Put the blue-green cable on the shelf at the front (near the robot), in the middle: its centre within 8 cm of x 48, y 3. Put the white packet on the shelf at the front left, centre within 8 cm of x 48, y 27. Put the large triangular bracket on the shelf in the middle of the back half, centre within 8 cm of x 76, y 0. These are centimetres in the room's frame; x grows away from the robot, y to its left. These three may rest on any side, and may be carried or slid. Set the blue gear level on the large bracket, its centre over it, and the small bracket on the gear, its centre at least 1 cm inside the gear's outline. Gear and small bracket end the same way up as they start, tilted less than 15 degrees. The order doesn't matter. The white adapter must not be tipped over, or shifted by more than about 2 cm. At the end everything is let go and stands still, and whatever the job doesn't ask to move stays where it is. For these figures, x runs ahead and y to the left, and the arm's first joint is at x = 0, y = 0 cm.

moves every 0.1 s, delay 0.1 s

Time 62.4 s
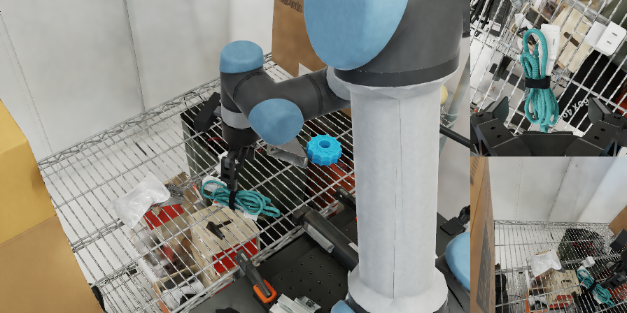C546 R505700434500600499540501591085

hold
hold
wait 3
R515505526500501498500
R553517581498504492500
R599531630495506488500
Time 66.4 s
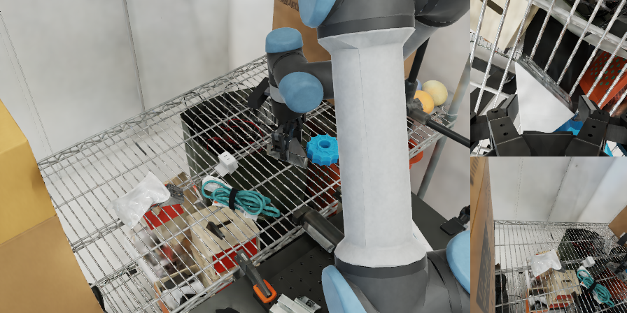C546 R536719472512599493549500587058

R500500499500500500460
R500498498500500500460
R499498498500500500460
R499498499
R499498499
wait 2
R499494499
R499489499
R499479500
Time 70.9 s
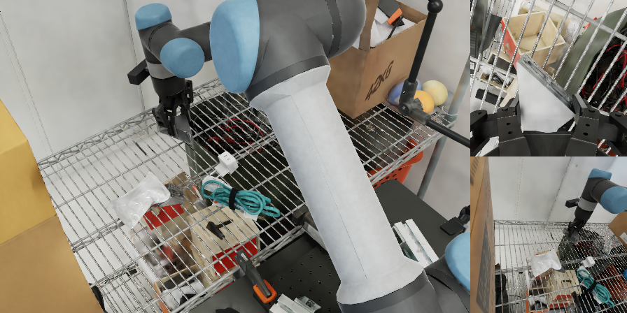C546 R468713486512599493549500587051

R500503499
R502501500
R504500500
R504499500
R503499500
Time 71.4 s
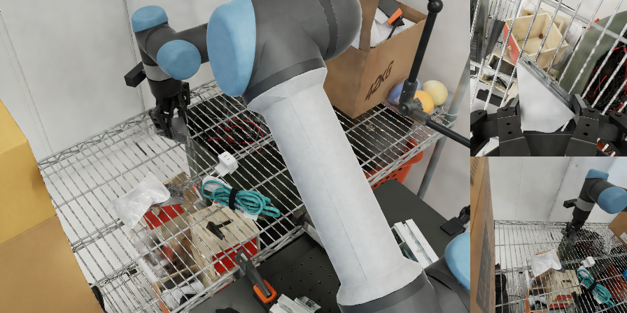C546 R467715486512599493549500587051

R503498501
R502497502
R501497502
R500498502
R499498501
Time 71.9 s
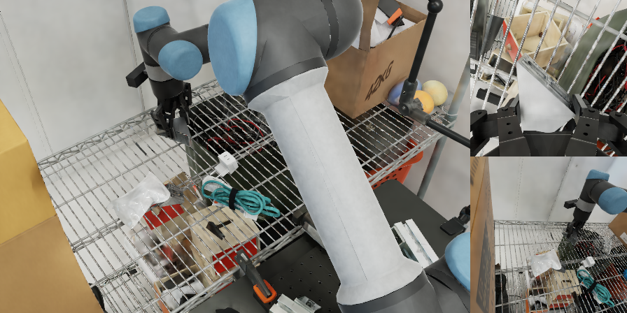C546 R468715486512599493549500587051

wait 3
R499502500
R499504500
R500509500
R500513500
R500516499
R500517499
R500515498
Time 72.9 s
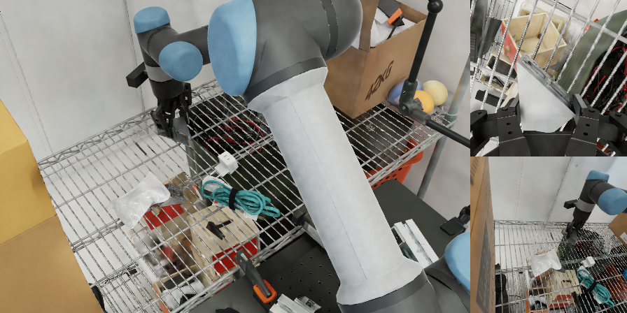C546 R467716486512599493549500587051

R501514498
R501511498499500499522
R501509498499500499522
R501508498499500499522
R501506498500500500522
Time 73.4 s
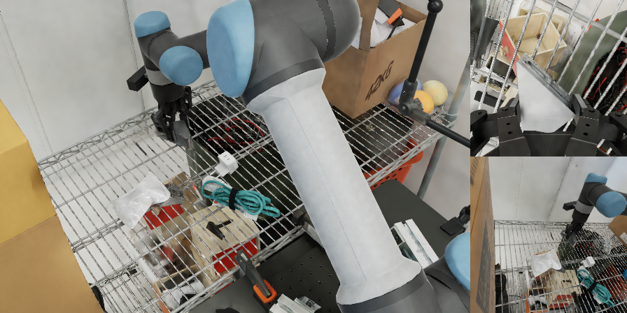C546 R467718486512599493549500587051

R500506498500500500522
R500505498500500500507
R500504498
R500503498
R500502498
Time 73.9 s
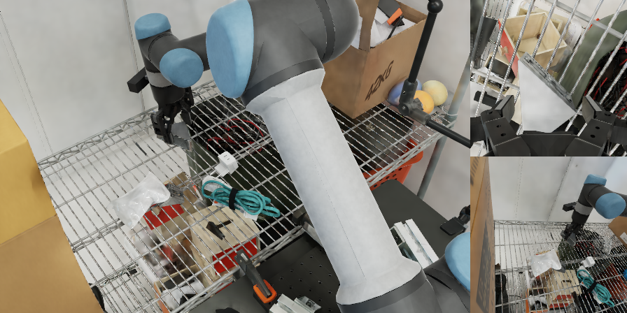C546 R467719486512599494549500587073

hold
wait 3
R500493501
R500487501
R500475501500499500512
R500464501500497500512
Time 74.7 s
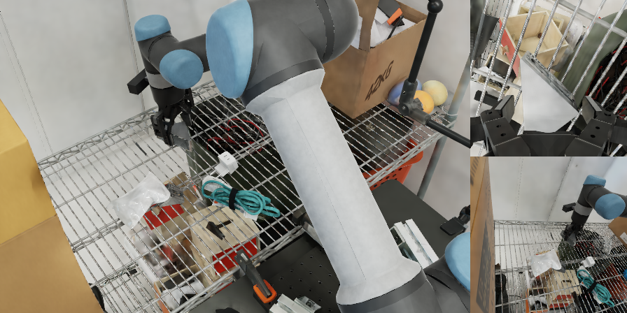C546 R468719486512599493549500587073

R506457501500489500512
R512453500500482500512
R514460500500481500505
R516468499500483500500
R512478500500489500500
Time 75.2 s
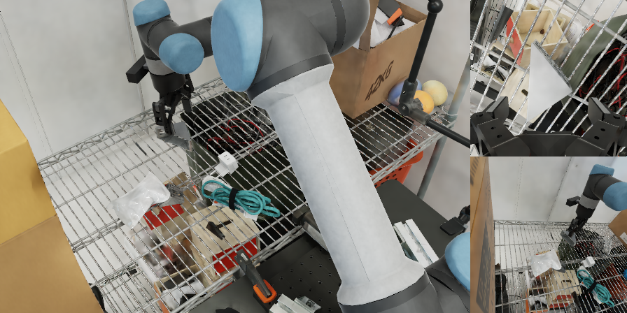C546 R469709485513599494538500592085

R509485501500493500500
R506490502501497500500
R504493502
R503495502
R502495502
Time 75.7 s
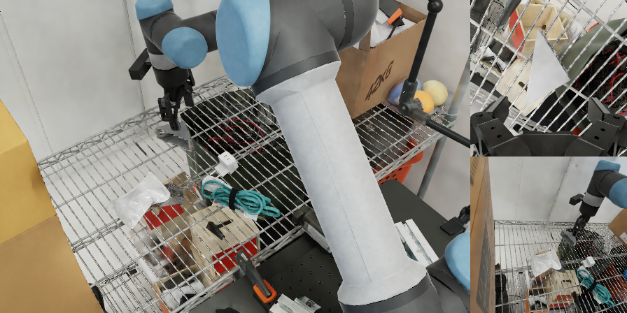C546 R472705485514599495531500595085

R502496502
R501497502
R500498501
hold
hold
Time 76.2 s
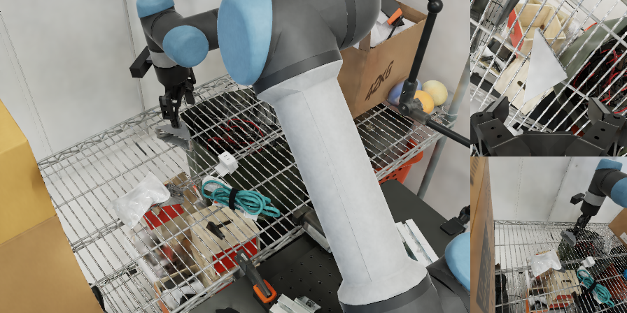C546 R472704485514599496531500595085

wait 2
R510502502500499499500
R537505506500496497500
R577509509501492493500
R620512508501488489500
R606510505501489490500
R633511497501487487500
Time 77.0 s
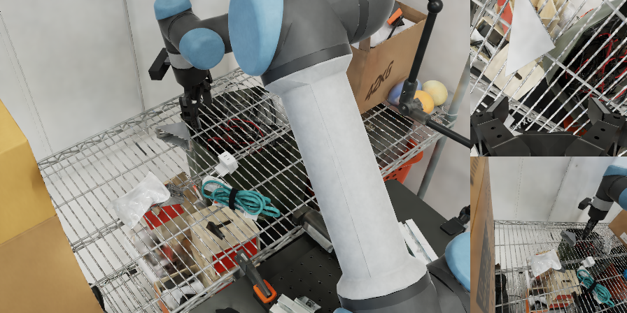C546 R487706487518598498526498597085

R601508494500490490500
R625507483499488487500
R640505470497487485500
R615504472497489487500
R620502462495489486500
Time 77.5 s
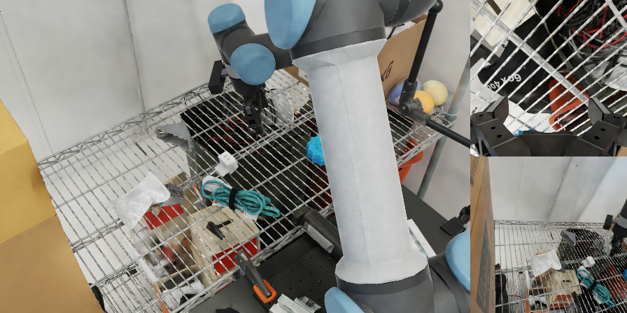C546 R524708484531595500513495599085

R608500458494490487500
R590499462495491489500
R563499471496494492500
R539499481497496495500
R520500489498498497500
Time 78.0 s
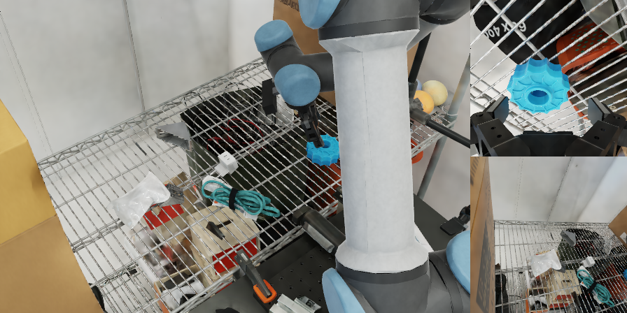C546 R554708473542591500503499600085

R510500494
R505501497
R502501498
hold
hold
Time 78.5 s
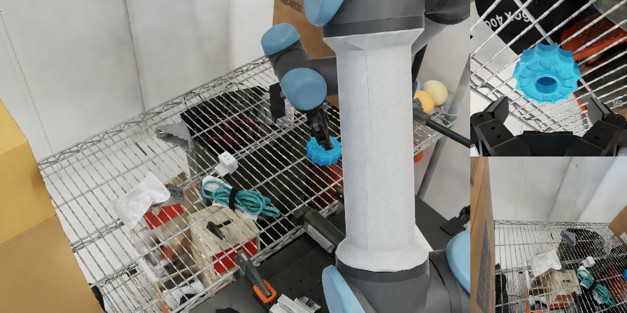C546 R557708471544590499502500600085

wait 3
R500506500
R500512499501501500500
R500512498
R500514498
R500514498
R500514498
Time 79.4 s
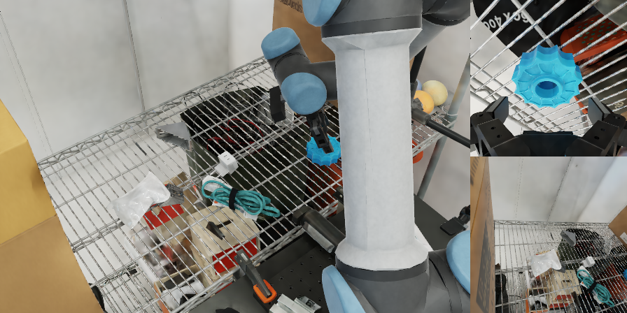C546 R558710471544590499502500600085

R500514499
R500514499
R500515499
R500515499
R500515499
